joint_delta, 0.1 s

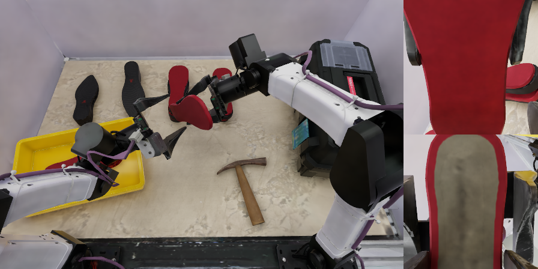R joints 25 111 93 -40 -59 77, 321 26 239, -13 89 -43, -62 -41 -67, 52. L joints -25 85 25 69 36 38, 328 60 217, 48 -87 12, -60 -42 -67, 89. Camera 0 -7 694, 49 -1 -87, -1 -100 0

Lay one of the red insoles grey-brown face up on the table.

R499497503502501499460 L500505497511500496501
